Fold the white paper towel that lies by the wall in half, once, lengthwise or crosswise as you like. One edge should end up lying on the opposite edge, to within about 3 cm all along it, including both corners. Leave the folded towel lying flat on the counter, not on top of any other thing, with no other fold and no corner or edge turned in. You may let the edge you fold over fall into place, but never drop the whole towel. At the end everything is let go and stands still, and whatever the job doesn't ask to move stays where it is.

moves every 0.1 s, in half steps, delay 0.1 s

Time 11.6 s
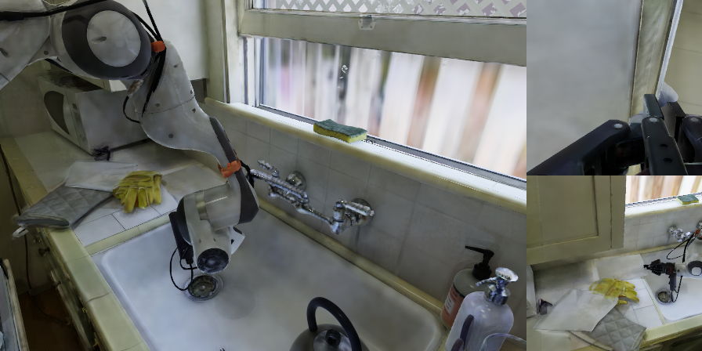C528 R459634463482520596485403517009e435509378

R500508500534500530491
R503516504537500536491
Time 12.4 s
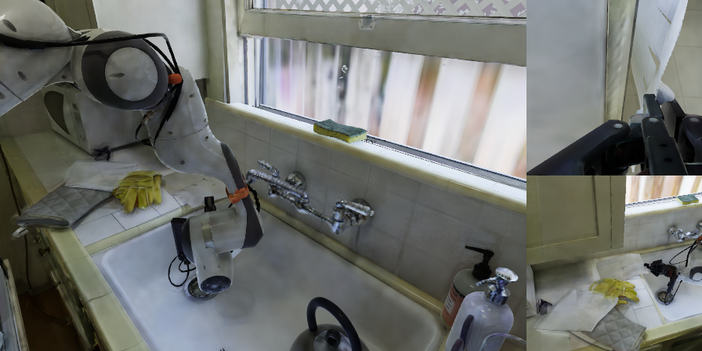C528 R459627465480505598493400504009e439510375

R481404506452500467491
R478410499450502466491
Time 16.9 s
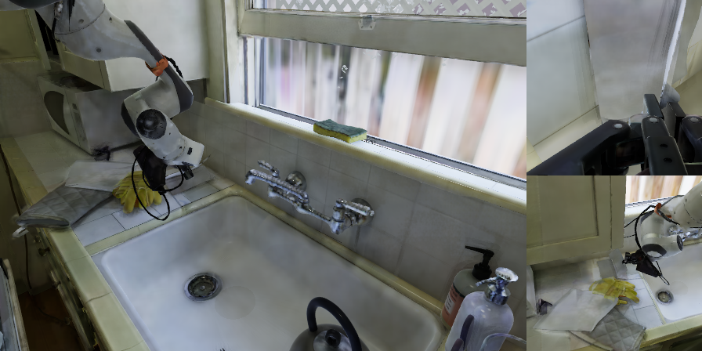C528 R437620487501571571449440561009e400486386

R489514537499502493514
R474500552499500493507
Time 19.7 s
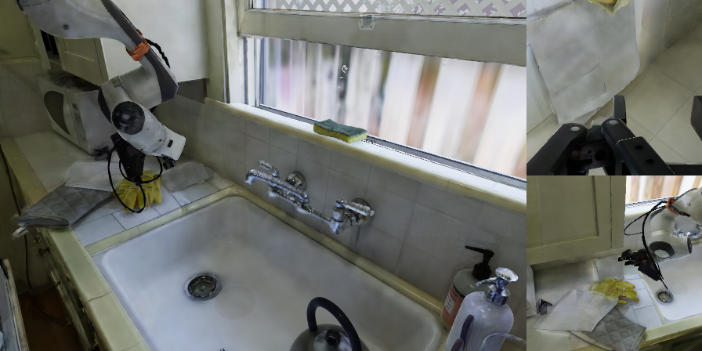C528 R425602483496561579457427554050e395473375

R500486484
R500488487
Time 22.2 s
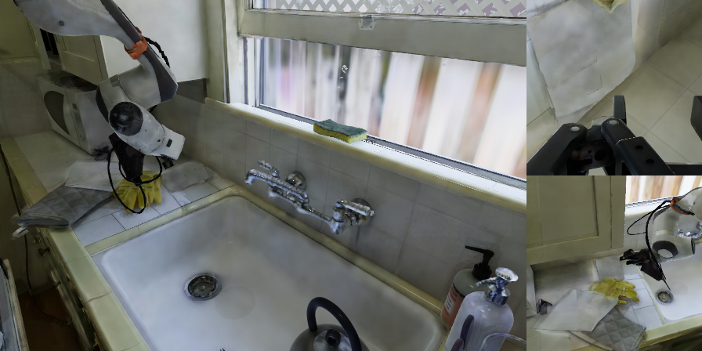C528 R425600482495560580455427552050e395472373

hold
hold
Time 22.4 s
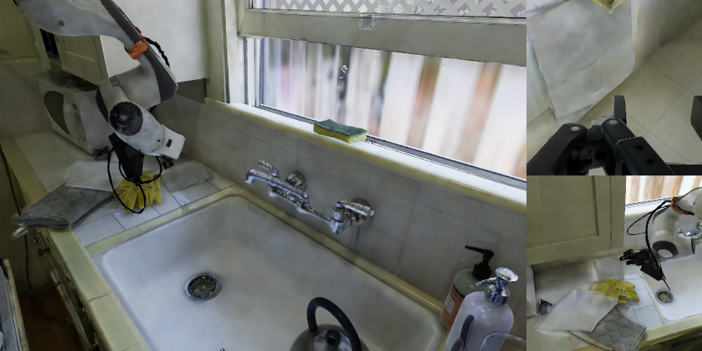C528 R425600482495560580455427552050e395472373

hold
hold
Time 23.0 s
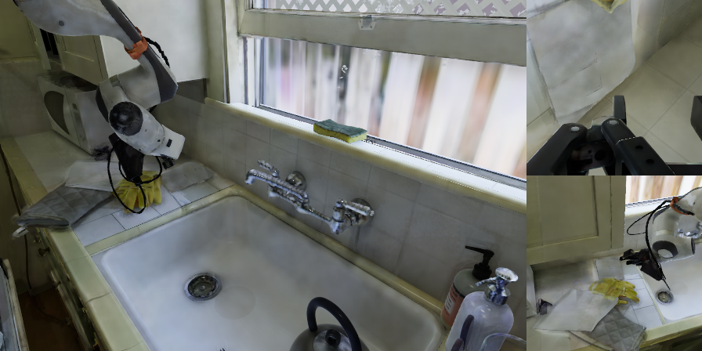C528 R425600482495560580455427552050e395472373

hold
hold
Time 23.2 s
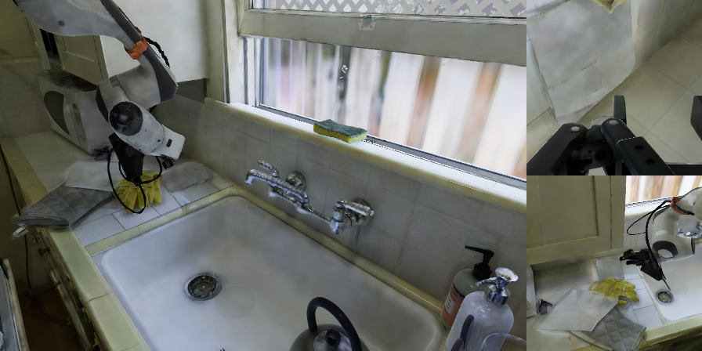C528 R425600482495560580455427552050e395472373

done
